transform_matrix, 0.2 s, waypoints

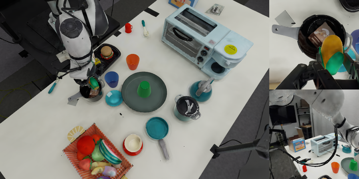R 508 -222 152, -2 -2 -100, 17 98 -2, 45. Camera 926 -401 880, -29 35 -89, 76 66 1
matrix: -0.985 0.172 -0.015 0.508 0.172 0.985 -0.017 -0.222 0.012 -0.019 -1.000 0.152; gripper: 0.045

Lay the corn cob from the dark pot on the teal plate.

matrix: -0.999 -0.045 -0.013 0.557 -0.045 0.998 0.032 -0.202 0.011 0.032 -0.999 0.143; gripper: 0.005
